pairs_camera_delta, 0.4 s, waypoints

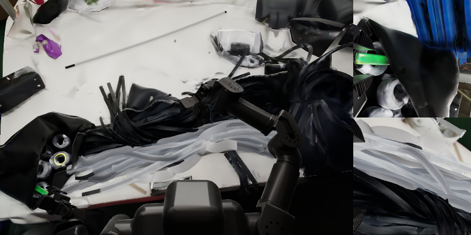R 51 16 1082, -36 60 72, -57 -75 34, 94. L -617 358 1051, -81 -19 55, 44 -82 37, 40. Camera 1207, 1 -42 -91

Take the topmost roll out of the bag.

R: position x=+0 y=+0 z=+0 grip=-1 | L: position x=+19 y=-57 z=+15 rotation rx=+4.9 ry=-4.7 rz=-5.6 grip=+35
